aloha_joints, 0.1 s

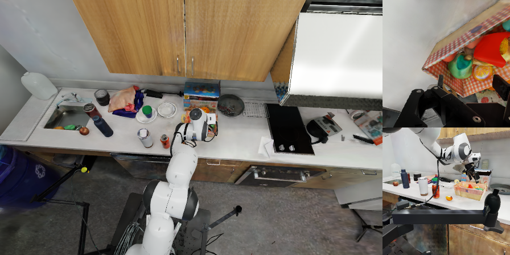R joints 1 35 3 -82 -16 142 39, 821 21 349, 43 -11 -90, 40 91 8, 80. Camera 188 -96 1340, 49 18 -85, 36 -93 1
[0.009, 0.611, 0.053, -1.432, -0.285, 2.482, 0.677, 0.91]

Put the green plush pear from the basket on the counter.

[0.027, 0.730, 0.041, -1.289, -0.282, 2.458, 0.711, 0.91]
